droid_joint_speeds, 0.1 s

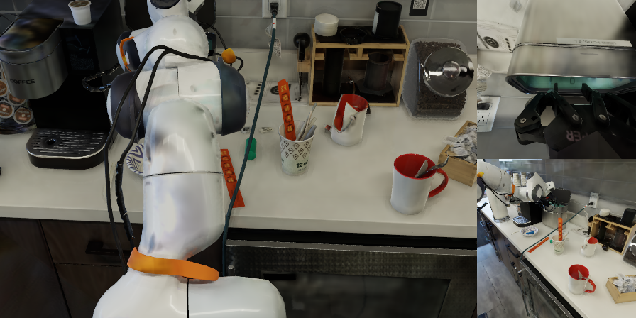R joints 11 44 3 -70 -10 162 8, 898 204 211, 72 13 -68, -19 98 0, 57. Camera -465 -130 901, 78 10 -62, 11 -99 -2

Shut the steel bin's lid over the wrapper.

[-0.12, -0.23, 0.13, -0.19, -0.30, 0.15, -0.87, 0.30]
